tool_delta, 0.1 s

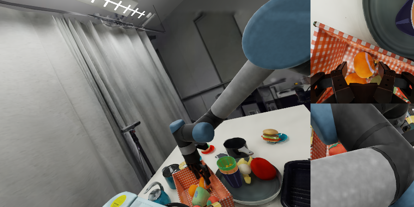R 30 458 614, 0 100 0, 43 0 -90, 60. Camera 517, -3 6 100, 90 43 0

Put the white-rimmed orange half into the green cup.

R500502506500500499460
